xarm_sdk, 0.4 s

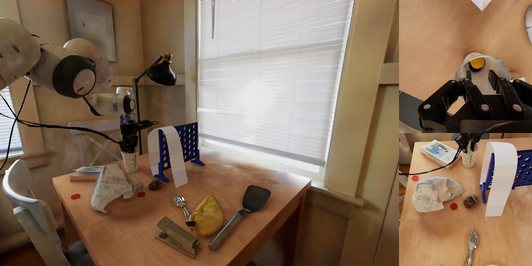R 612 436 90, 0 0 -100, -87 -50 0, 38. Camera 174 -503 434, 70 68 -23, 70 -71 0
arm.set_servo_cartesian([611.9, 435.5, 89.8, 179.9, 0.0, -60.1])
arm.set_gripper_position(369)

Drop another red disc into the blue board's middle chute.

arm.set_servo_cartesian([611.5, 434.1, 90.8, 179.8, 0.0, -60.2])
arm.set_gripper_position(366)
